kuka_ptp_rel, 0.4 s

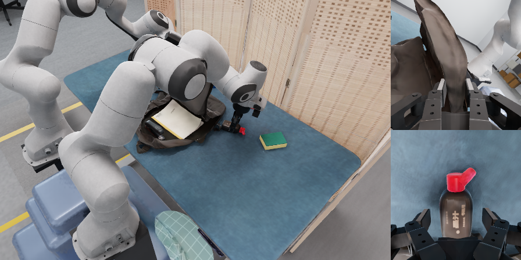R joints -1 39 4 -102 9 135 15, 633 -188 39, -9 15 -98, -89 -45 2, 70. L joints 21 42 -16 -92 -42 75 59, 513 125 207, -55 -80 -22, -73 34 58, 25. Camera -67 -737 942, 44 52 -73, 76 -65 0

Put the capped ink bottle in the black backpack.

R: PTP_REL {A1 0.09, A2 1.04, A3 0.05, A4 0.11, A5 0.03, A6 0.94, A7 -0.05}
R: GRIP(70.0)
L: GRIP(0.3)
